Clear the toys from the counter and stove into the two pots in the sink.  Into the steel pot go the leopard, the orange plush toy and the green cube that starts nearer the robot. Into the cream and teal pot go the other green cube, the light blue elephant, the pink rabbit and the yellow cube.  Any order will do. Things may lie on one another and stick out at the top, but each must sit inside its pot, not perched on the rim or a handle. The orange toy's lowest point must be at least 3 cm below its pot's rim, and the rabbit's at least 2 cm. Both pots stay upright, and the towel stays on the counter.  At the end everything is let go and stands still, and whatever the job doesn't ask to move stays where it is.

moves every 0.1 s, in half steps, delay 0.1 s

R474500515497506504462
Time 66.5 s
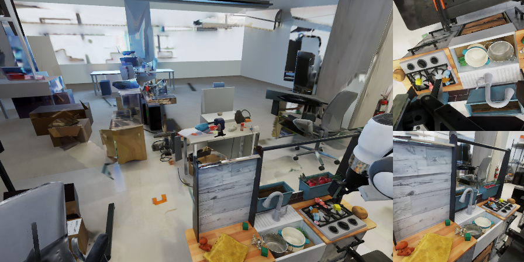C525 R636625375517596521401517504090e660532251

R448500531494510507462
R441500534494512507464
R424498545491514509475
R415500551490516511484
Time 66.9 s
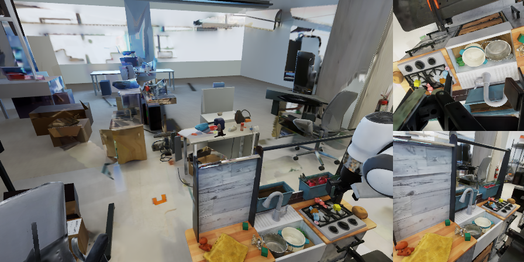C525 R630625378516597519401515508058e658530256

R407498557488518512494
R425498548489516510500
R424498549487516510500
R422498550486518509500
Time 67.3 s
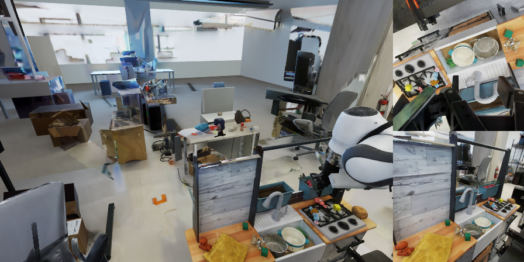C525 R619626384512598516401510514052e656526268

R414496553485520509500
R430496544486516509500
R426504545485516509500
R425510548485518511500
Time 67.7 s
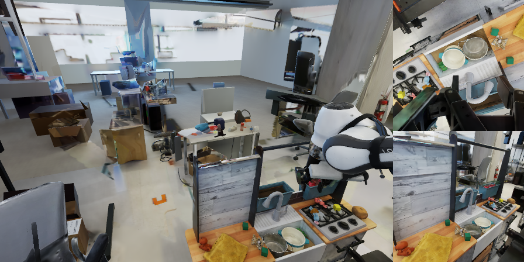C525 R608626390508599511402506521052e653525280

R419512549485520511500
R417526550484522512500
R417538550482524513500
R430538544484522512500
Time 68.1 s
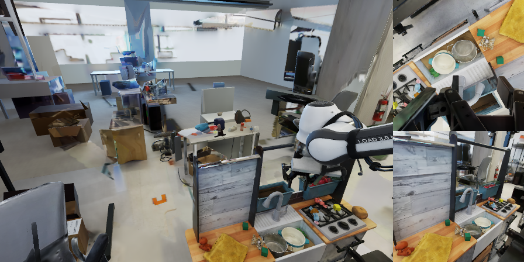C525 R598630396504600506404502529052e651525293

R443554538486516509500
R451566532492510506500
R454578530495506504500
R465562525
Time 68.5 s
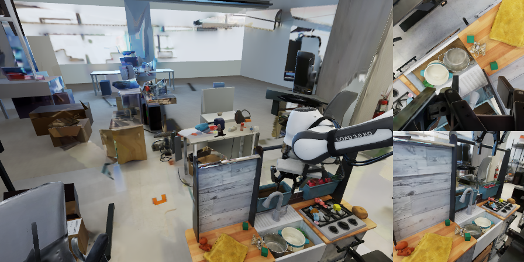C525 R590639400500600500406500535052e649527305

R477566522
R484572518
R490582516
R492568511
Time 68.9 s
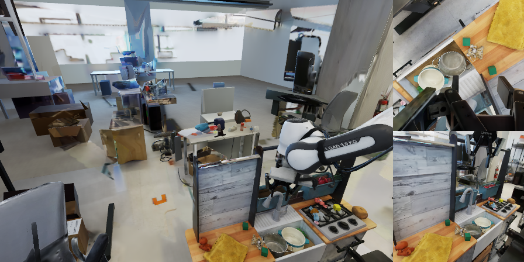C525 R588650402500600499406500535052e648530313

R494576507
R498580505
R500588504
R500572504
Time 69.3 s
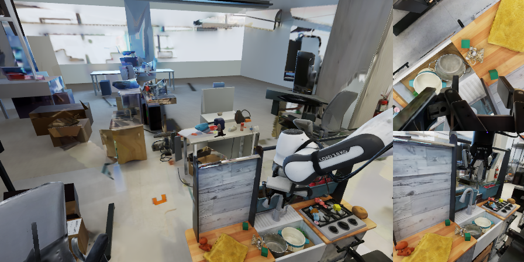C525 R587662402499600499406500535052e647533321

R500576504
R501580506
R501590506
R502574504
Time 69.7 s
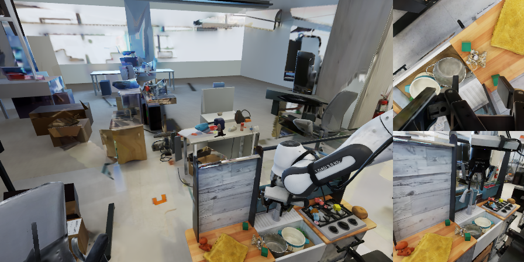C525 R587674402499600499406500535052e645537327

R500578504
R501580506
R500588509
R500572509
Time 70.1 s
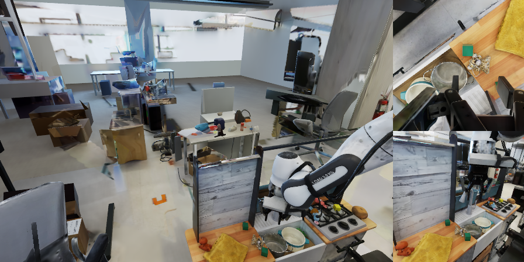C525 R588686402499600499406500535052e643542334

R498578510
R497580512
R496590515
R496574515
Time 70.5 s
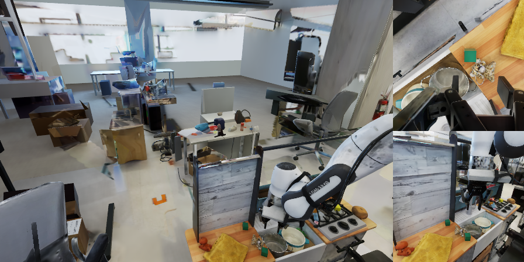C525 R588698401499600499406500535052e641548340

R494580516
R495584518
R496588520
R495576518
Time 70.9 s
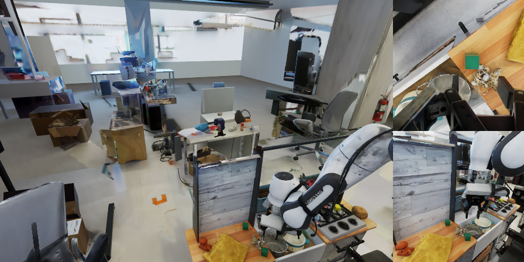C525 R588709401499600499406500535052e638555346

R495570518
R495560518
R496552520
R497546517
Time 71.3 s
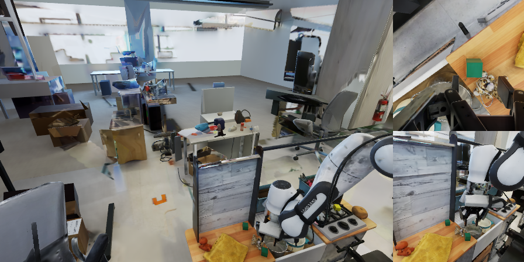C525 R588719401499600498406500535052e635562350

R497538517
R497532517
R497526517
R499522516
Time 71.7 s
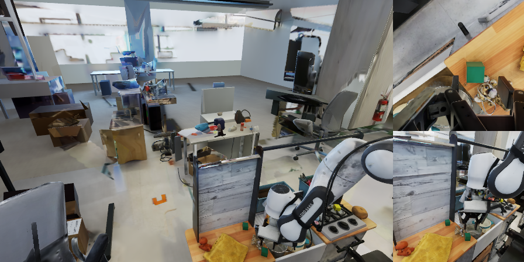C525 R588724401499600498406500535052e633566352

R498522514
R500522513
R500518513
R500512513
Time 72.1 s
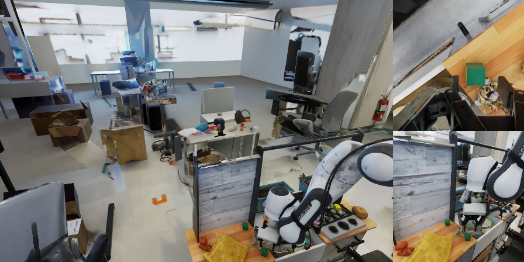C525 R588727401499600498406500535052e633568353

R498508514
R498504514
R500502513
R501502511
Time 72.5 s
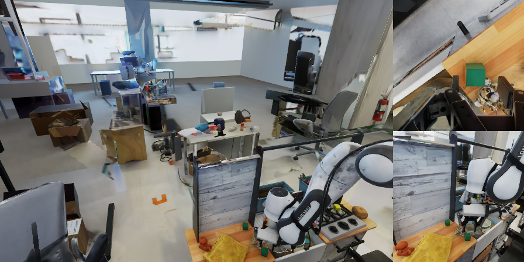C525 R588728402500600499407500535052e632569353

R501502506
hold
hold
hold
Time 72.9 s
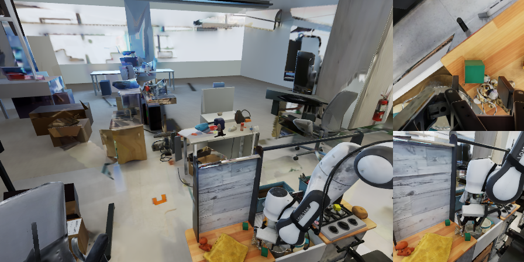C525 R588728403500600500407500536052e631570353

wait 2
R500520500
R500536500500498500500
R500538500
R498542501500496500500
R497540504
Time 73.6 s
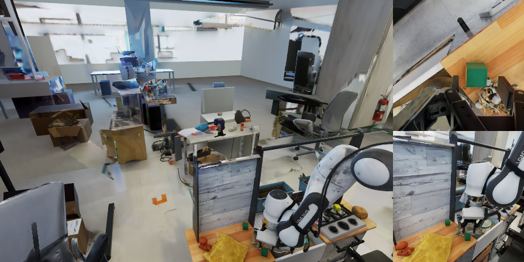C525 R588732402500600500406500535052e630573354

R498534505
R498530505
R498526505500496500500
R497522504
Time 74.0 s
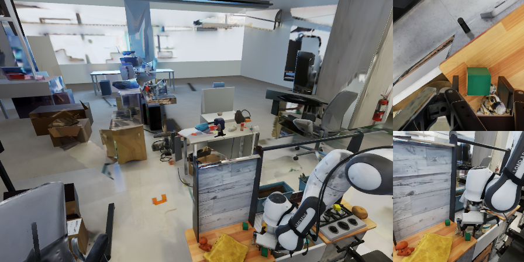C525 R588737403500600500406500534052e629577356

R497522504
R499520503
R499516503
R499510503
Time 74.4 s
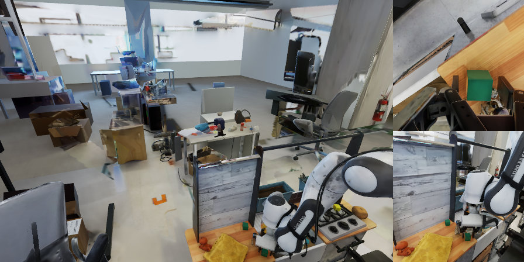C525 R588740403500600500406500534052e629580356

R499506503
hold
hold
hold
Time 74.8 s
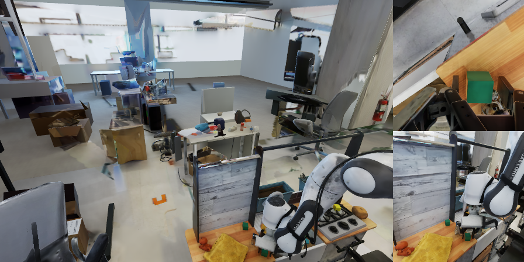C525 R588741403500600500406500534052e628581357

hold
hold
hold
hold
R500500500500498500460
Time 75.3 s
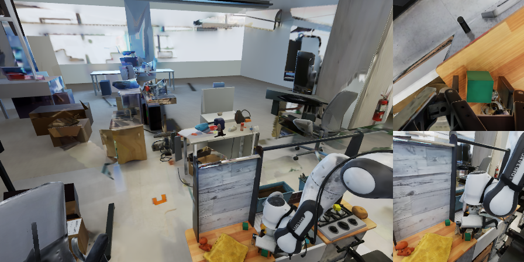C525 R588741403500600500406500533052e628581357

R500500500500500500460
R500500500500500500460
R500500500500500500461
R500500500500500500470
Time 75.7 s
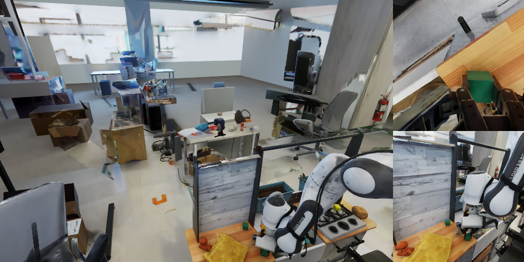C525 R588741403500600500405500532030e628580356

R500500500500500500471
R500500500500500500471
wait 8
R500466500
R501432502
R528408527504498498490
R558392548507496497490
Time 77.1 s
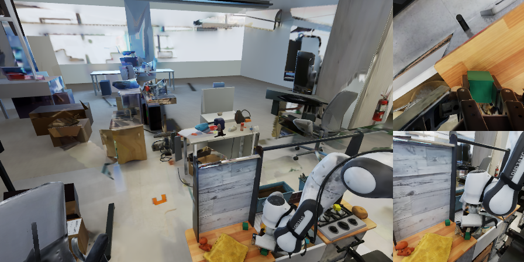C525 R587737406500600502405499532030e629578356

R583412554508494494490
R598438554508494494490
R597462547506494493490
R572480526504494494490
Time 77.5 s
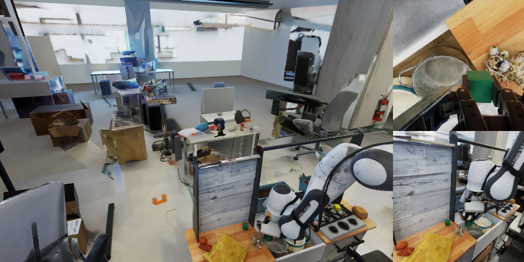C525 R598728417502600508404499529030e633572355

R559500528
R554514535
R555528547
R545528541
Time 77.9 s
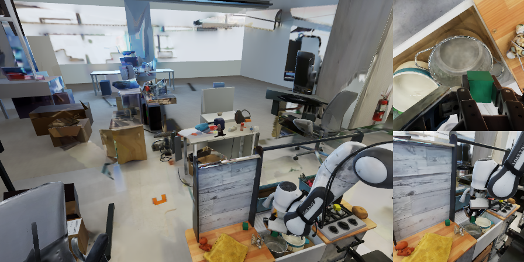C525 R607728422504599510404501528030e637573357

R537550538
R527568534
R515568528
R509578524
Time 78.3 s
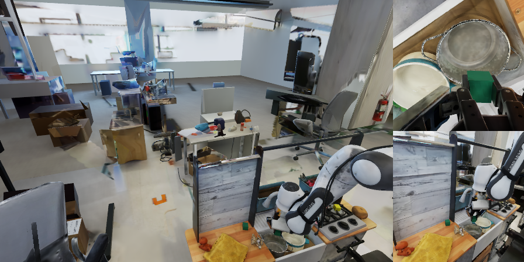C525 R612736427504599509404501527030e639580360

R506584522
R503562516
R501562517
R501556517
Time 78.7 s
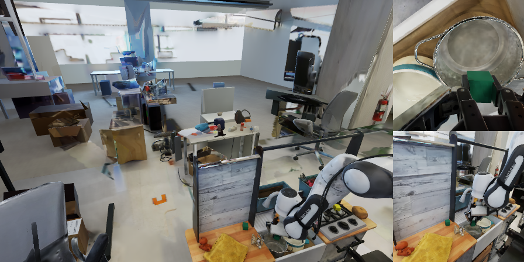C525 R613746428504600509404501527030e639589363

R501552517
R502540514
R501536513
R501530513
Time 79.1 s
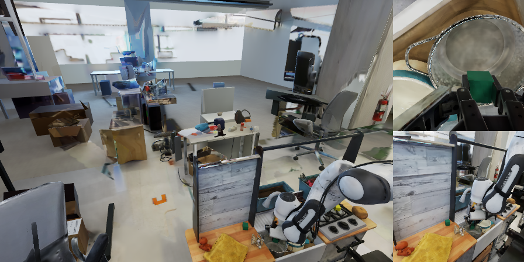C525 R613752429504600509404501527030e639596364

R501528511
R502526510
R502524508
R503522507
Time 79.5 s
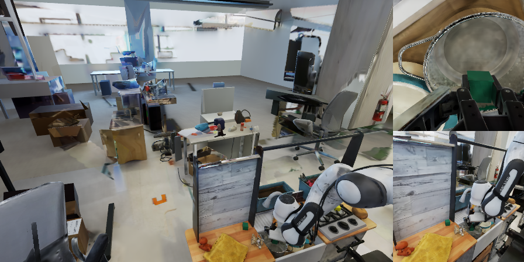C525 R613756430504600509404501527030e639600364

R502522508
R502520508
R502514508
R503508505
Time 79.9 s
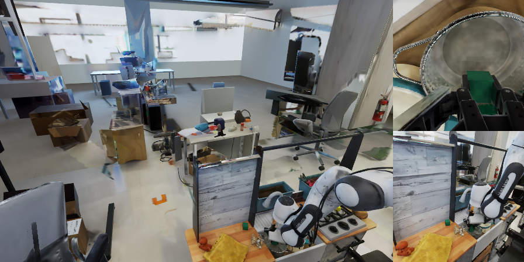C525 R613759430504599509404501527030e639602364

R503504505
R502500504
hold
hold
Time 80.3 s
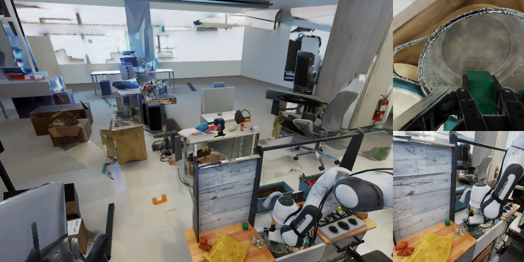C525 R614759431504599510404501527030e639603364

hold
hold
R496502497
R495500498
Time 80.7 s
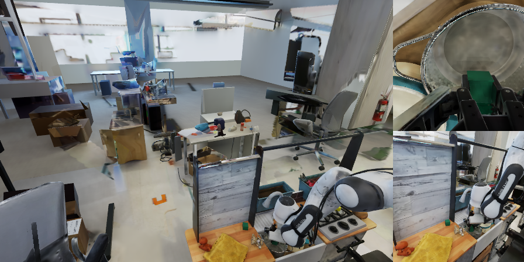C525 R614759431504599510404501527030e639603364

R496500497
hold
hold
hold
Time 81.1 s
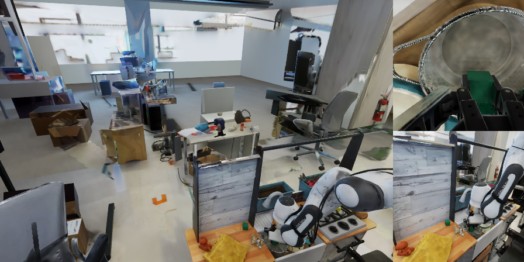C525 R614759431503600509404500527030e640603365

hold
R500500500502500499514
R500500500502500499508
R500500500502500499508
hold
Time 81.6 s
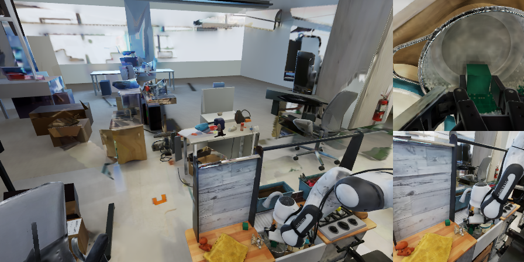C525 R614759431503600509404500527037e640603365

hold
hold
hold
hold
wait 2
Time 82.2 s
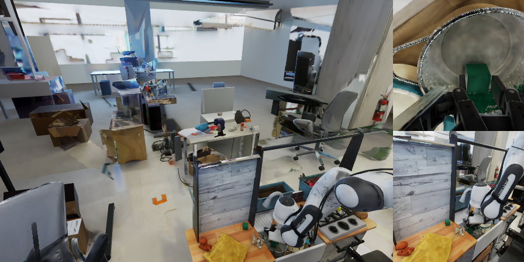C525 R613759431503599510404500527037e639603364

hold
R502468499
R501438497
R492398497
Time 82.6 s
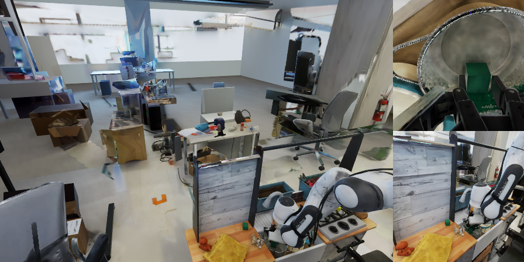C525 R613758432503599511404500527037e639601364

R482362495
R465360492502498499500
R452372483504496498500
R446404474506492495500
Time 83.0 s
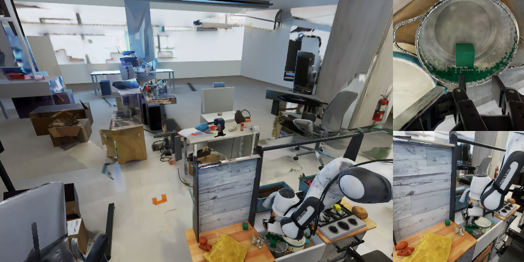C525 R608742435501599515403498526037e636591362

R450430473512490492500
R450450479516488492500
R449460486521486492500
R443468491522486494500
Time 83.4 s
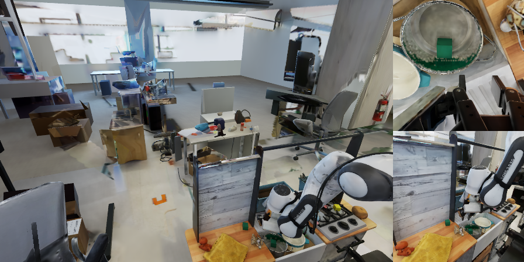C525 R598734434503597523402498521037e627584357

R440472495522486494500
R433478498522486494500
R428484501522486494500
R449494500515490495500
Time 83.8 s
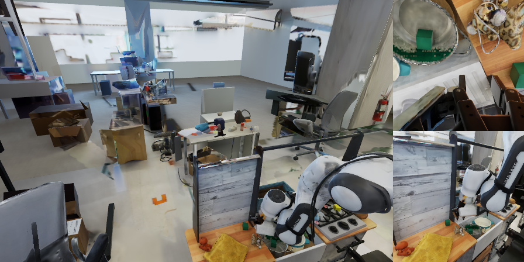C525 R588730434503594535401498514037e615583350

R454504501515490495500
R459508506514490496500
R461510511514490496500
R469512510510492498500
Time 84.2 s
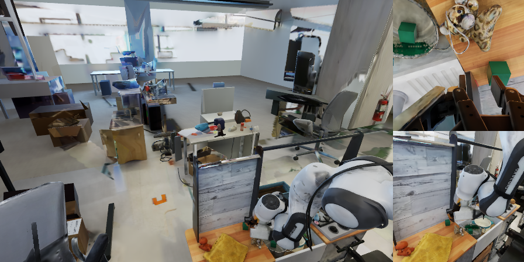C525 R580729433503591542400499509037e606585344

R472512511510494498500
R474512510508494498500
R476512511507496497500
R477514508507496497500
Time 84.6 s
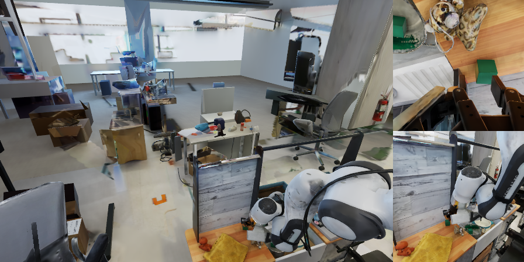C525 R576729434502589546400499506037e602588340

R479514508505496497500
R479514508505496497500
R482514508506496499500
R486514509
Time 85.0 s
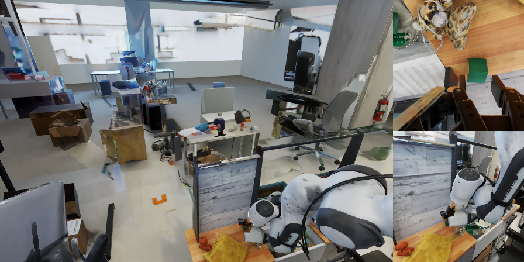C525 R572729434502587548400500504037e599590338

R492514506
R496514506
R500514504
R501512506
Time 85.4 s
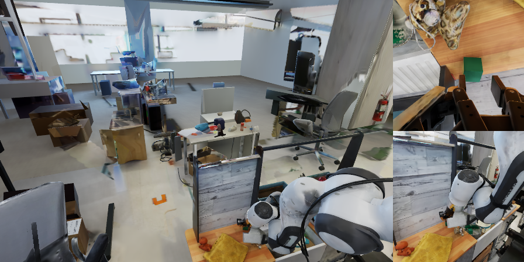C525 R571729434501587550400499503037e597591337

R502512504
R502514504
R502512504
R502510504
R502506504
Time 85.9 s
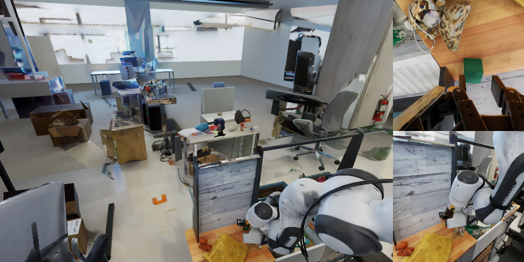C525 R571730435501587550400500503037e597592337

hold
hold
hold
hold
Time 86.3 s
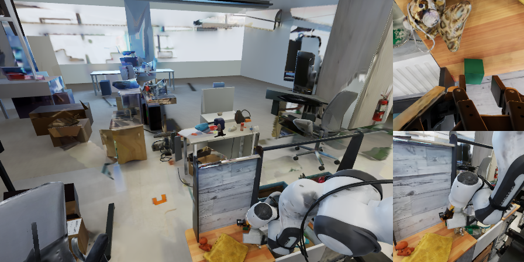C525 R572731435501587550400500503037e598593337

R498500496
R498500496
R498500496
R498500496
R498500496
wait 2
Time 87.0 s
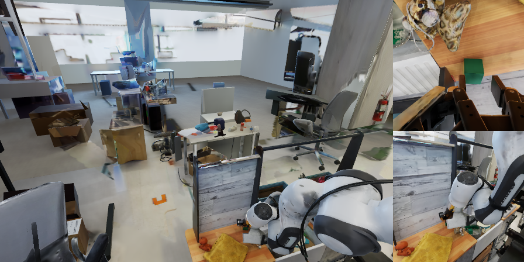C525 R571731435501587550400499503037e598593337

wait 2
R502514510499502498507
R504528518499504498507
R503530521499504498505
R502536523
